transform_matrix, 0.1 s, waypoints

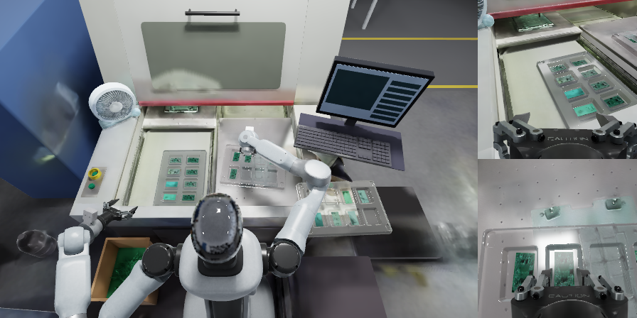R 639 -116 43, 34 -5 -94, -15 -99 0, 39. L 297 457 148, 76 -28 -59, -36 -93 -3, 101. Camera -192 -49 1239, 56 -1 -83, 0 -100 1
right matrix: 0.927 -0.147 0.344 0.639 -0.139 -0.989 -0.049 -0.116 0.348 -0.003 -0.938 0.043; gripper: 0.039
left matrix: 0.539 -0.359 0.762 0.297 -0.230 -0.933 -0.277 0.457 0.810 -0.026 -0.586 0.148; gripper: 0.101

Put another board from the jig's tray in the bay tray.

right matrix: 0.926 -0.141 0.350 0.638 -0.133 -0.990 -0.045 -0.115 0.353 -0.005 -0.936 0.033; gripper: 0.040
